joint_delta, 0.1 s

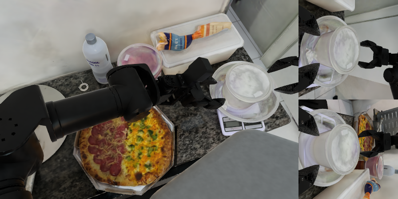R joints 7 -73 2 -65 -51 -24 93, 347 -459 126, 19 85 -49, 98 -21 0, 66. L joints -88 15 -106 -95 77 13 -10, 369 -264 133, -4 -87 -49, -100 5 0, 61. Camera 151 62 754, 39 -14 -91, -33 -94 0

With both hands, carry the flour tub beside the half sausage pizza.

R513498498488500499487495 L514476498527497495502501
